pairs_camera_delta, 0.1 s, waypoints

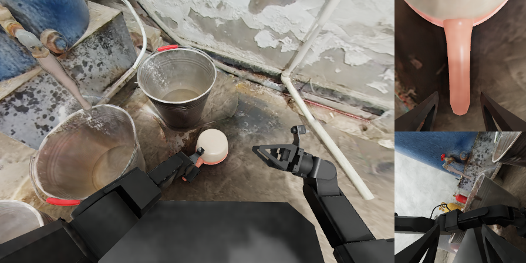R 175 50 492, -94 -34 4, -1 12 99, 55. L -38 184 801, 10 41 91, 74 58 -34, 55. Base. Camera 823, -1 -50 -87

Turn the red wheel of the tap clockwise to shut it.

R: position x=+0 y=+0 z=-1 rotation rx=+0.2 ry=+0.0 rz=+0.1 grip=+1 | L: position x=-13 y=-22 z=-32 rotation rx=-0.3 ry=+0.0 rz=-0.8 grip=+1 | base forward=-1 left=+0 turn_left=+0.1
